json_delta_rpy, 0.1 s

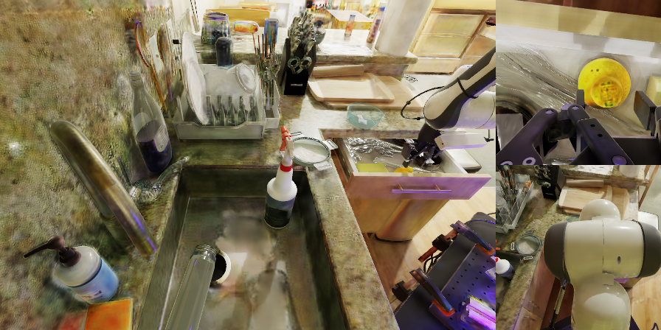R 408 -241 98, 0 0 -100, 50 87 0, 53. Camera 255 618 665, 58 -44 -68, -59 -81 3

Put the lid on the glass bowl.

{"arm": {"position": {"x": 5.6, "y": 7.2, "z": 22.3}, "rotation": {"roll": 0.1, "pitch": -0.1, "yaw": -1.8}}}
